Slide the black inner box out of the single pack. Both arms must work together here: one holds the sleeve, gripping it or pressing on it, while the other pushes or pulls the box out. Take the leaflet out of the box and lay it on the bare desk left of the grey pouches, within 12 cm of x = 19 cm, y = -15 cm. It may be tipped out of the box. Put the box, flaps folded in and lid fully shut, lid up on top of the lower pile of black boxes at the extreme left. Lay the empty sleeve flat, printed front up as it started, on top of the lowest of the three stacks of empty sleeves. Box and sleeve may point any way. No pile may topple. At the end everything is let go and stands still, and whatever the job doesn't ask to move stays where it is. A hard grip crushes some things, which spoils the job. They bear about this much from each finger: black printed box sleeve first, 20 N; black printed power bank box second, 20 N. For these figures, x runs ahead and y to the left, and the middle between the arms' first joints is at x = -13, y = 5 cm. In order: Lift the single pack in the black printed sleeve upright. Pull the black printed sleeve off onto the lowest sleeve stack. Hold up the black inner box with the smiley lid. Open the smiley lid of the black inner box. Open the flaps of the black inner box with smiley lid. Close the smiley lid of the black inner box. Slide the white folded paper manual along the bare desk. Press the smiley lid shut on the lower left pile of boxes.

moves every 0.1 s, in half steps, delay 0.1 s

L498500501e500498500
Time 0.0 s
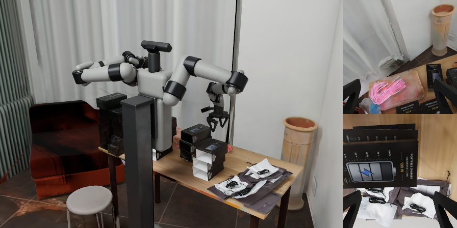C520 R569682667499600498566502575089e576593593 L482609736562539568564526427089e386601655

R497498503 L496500508501498502500e500496500
R497500503 L494498515507498505500e501492504
L489498522509498508500e501486504
L486498530510496510500e501482507
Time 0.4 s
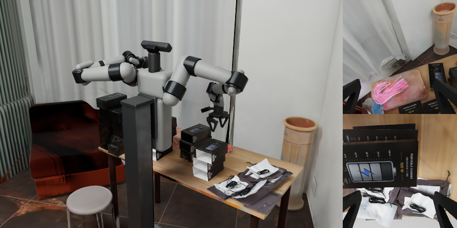C520 R569682667499600498566502575089e576593593 L481609737560539570563530429090e386600656

R497498503 L485498535512496511500e502476512
L486494540517496514500e503472513
L483494542518496516500e504468515
L483492545521496519500e506464516
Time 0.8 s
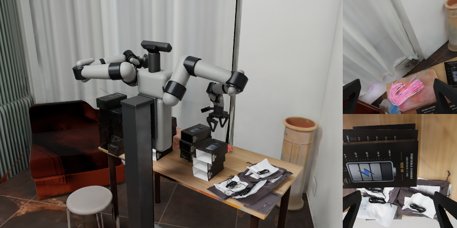C520 R569682667499600498566502575089e576593593 L479608743556536575562542434090e386597657

L485494548522498523500e508460519
L489484550526500525500e509458524
L494484549527502527500e512456524
L498486548528504528500e513454525
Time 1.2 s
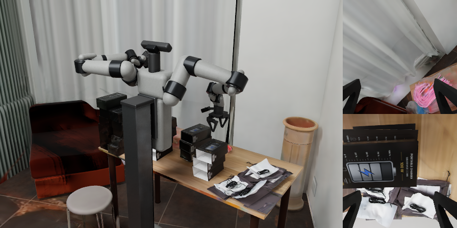C520 R569682667499600498566502575089e576593593 L476604753548530582553565445090e388588661

L504488546529506533500e518454529
L511486545531510534500e520454530
L520484540534514535500e524454532
L526492538532516539500e526454535
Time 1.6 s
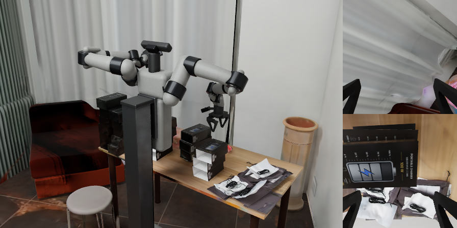C520 R569682667499600498566502575089e576593593 L478600762547521586533586461090e391579667

L538492534533520540500e532454539
L548496528533524543500e536454540
L553512521531526544500e540458542
L561522515530530546500e542460545
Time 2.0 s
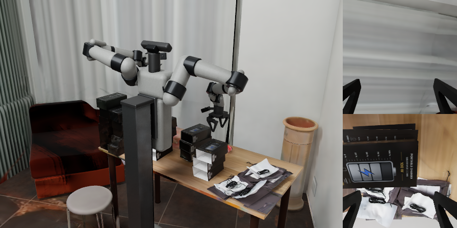C520 R569682667499600498566502575089e576593593 L486596768555513583502599483090e398570675

L566532508529534548500e547464547
L571544501528536550500e549466547
L571556496526538551500e553470549
L574566486526542551500e556474550
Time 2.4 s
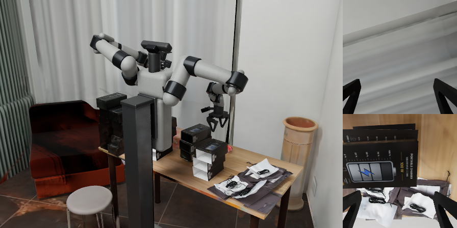C520 R569682667499600498566502575089e576593593 L501601769569515571468594511090e407563684

L570576481525544552500e561478549
L565588475523546553500e563484549
L558596470523546553500e565488548
L550604467523546553500e565494548
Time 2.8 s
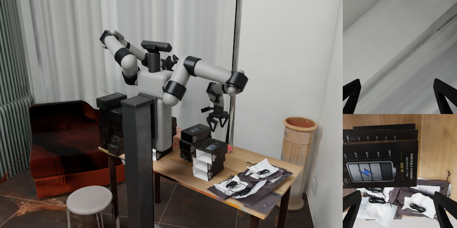C520 R569682667499600498566502575089e576593593 L516614764581530550446573543090e419558693

L543612464522548555500e566498546
L533616465520548553500e570502544
L525612464522548552500e570506541
L516612463522550552500e567510538
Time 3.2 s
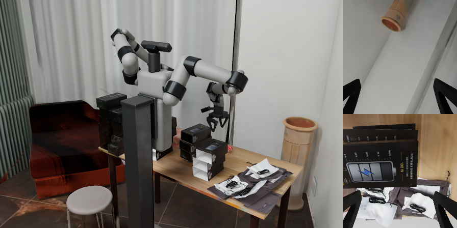C520 R569682667499600498566502575089e576593593 L525635756580553529446542573090e432558702

L505614468521548550500e568516535
L500610474521548548500e568520532
L497604477521548548500e568522529
L492600481522546546500e566524526
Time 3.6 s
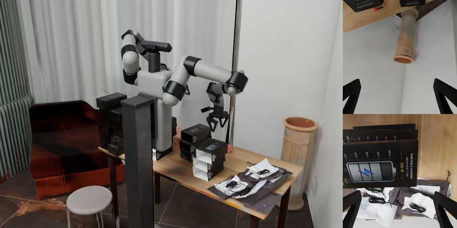C520 R569682667499600498566502575089e576593593 L527656749566574513468512594090e446561709

L493590485523546541500e562526522
L494582492523544538500e561528517
L493574498522542536500e558530514
L494568499524542535500e556530511
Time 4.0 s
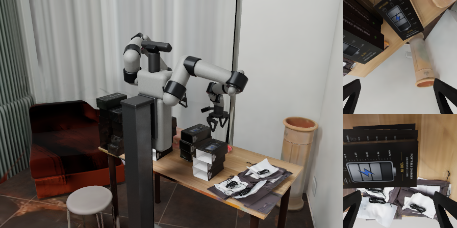C520 R569682667499600498566502575089e576593593 L527674745546589508500491600090e458566713

L498562501524542529500e552530509
L505556503523540525500e550530508
L506550508523536525500e548530505
L508544509523534522500e544530503
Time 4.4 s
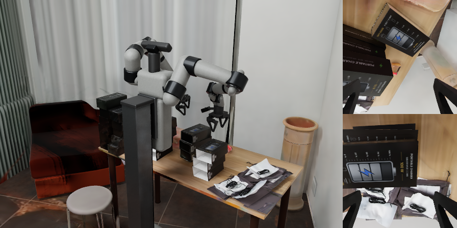C520 R569682667499600498566502575089e576593593 L527685745531594512533478592089e468571714

L513538510521532519500e540528501
L516532510520530515500e536526499
L516528507519526513500e533524499
L518524506517524512500e529522497
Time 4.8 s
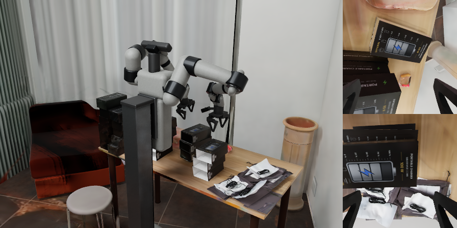C520 R569682667499600498566502575089e576593593 L530692746523595519556471577089e476576714

L518520509516522510500e526520497
L518516509514518507500e522518498
L514512507512514505500e516514497
L511510507509510505500e513512497
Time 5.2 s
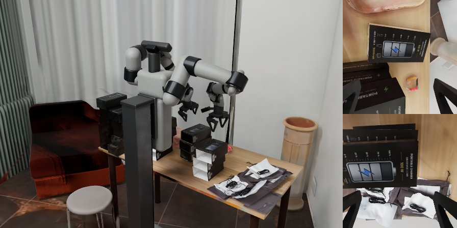C520 R569682667499600498566502575089e576593593 L534696746521595525569468565089e481580714

L509506508508508504500e512508498
L505504509507504502500e504506499
L498502507e501504502
L496502508
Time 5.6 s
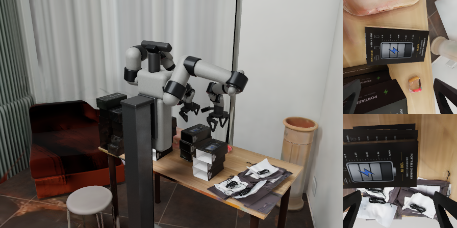C520 R569682667499600498566502575089e576593593 L536697746520594528573467560089e483581713

L498500510
L498500510
L498500507
L498500504
hold
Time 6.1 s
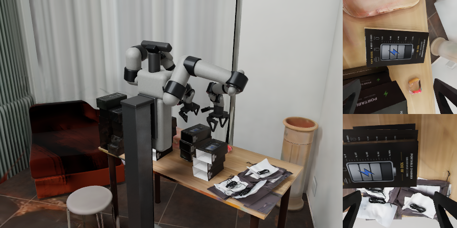C520 R569682667499600498566502575089e576593593 L535697747520594528573467560089e483582714

hold
L500530503
L498560504
L498554494
L495552488497504503500
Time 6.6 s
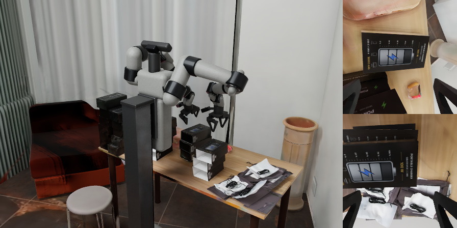C520 R569682667499600498566502575089e576593593 L535703748520594529572466560089e484587715

L496552498e519536498
L499548506e519536495
L500534487
L506526485
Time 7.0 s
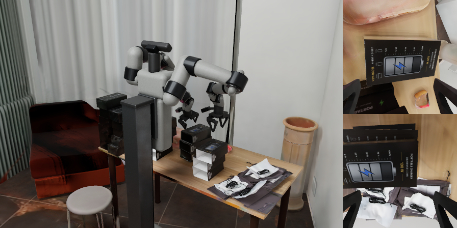C520 R569682667499600498566502575089e576593593 L534712749519594530574466558089e487594715

L502526493
L500524500
L499524493
L501520494
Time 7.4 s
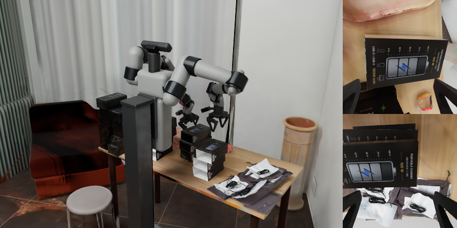C520 R569682667499600498566502575089e576593593 L535717748519594529573467559089e487598715

L502518496
L499516496
L501516494
L500514497
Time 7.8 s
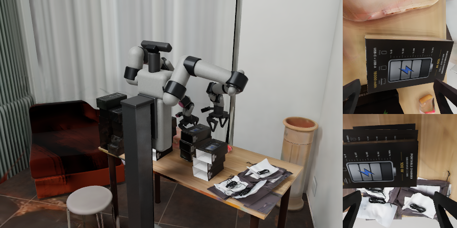C520 R569682667499600498566502575089e576593593 L534720748519594529573467560089e488600715

L502508496
L502502496
hold
hold
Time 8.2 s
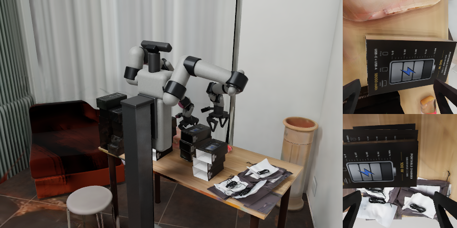C520 R569682667499600498566502575089e576593593 L534721748519594529573467560089e488602715

hold
hold
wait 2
L500520497499502498500
L499540496
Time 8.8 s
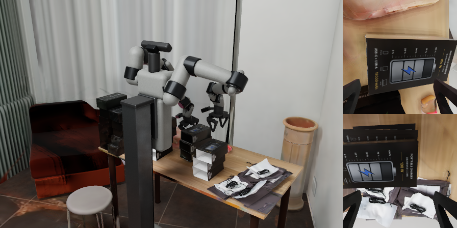C520 R569682667499600498566502575089e576593593 L535722748520594528573466559089e488603715

L495552494
L495554488
L501546492502502499500
L501540494505502496500
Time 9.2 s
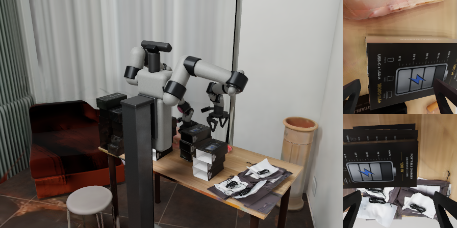C520 R569682667499600498566502575089e576593593 L535730748521594529574466558089e489610714

L497524497
L496520498502500496500
L498520504505498493500
L497520503505498493500
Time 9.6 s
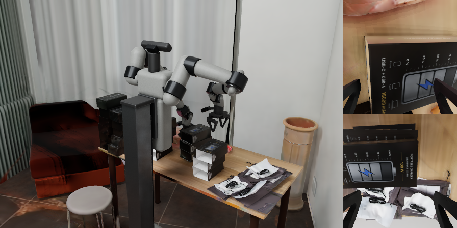C520 R569682667499600498566502575089e576593593 L535735747524592531573462557089e489614714

L498514501
L504504507
L507500512
L512500505
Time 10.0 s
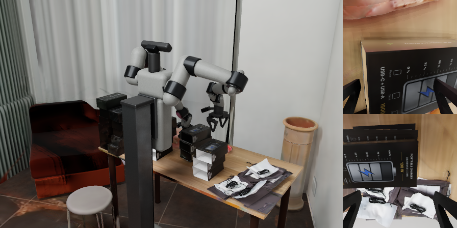C520 R569682667499600498566502575089e576593593 L536737749526590533571458556089e488617713

L505508496
L500510497
L499508496498500501495
L499504496497500503495
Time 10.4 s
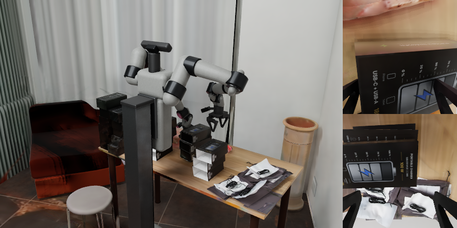C520 R569682667499600498566502575089e576593593 L537738749527590533572458556088e489618713

L499502496498500501495
L498504494498500501495
L499502496498498501495
L497502497498498501495
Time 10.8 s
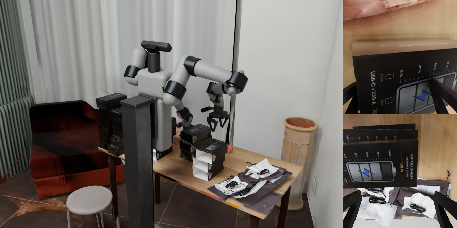C520 R569682667499600498566502575089e576593593 L537738750527590533572458556080e489618712

L496504495498498501495
L496504495498500501495
L496504495498500501495
L496504495498500501495
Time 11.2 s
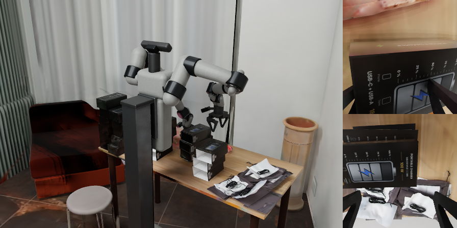C520 R569682667499600498566502575089e576593593 L537738750527590534572458556074e489618712

L496504495498500501495
L496504495498500501495
L496504495498500501507
L496504495
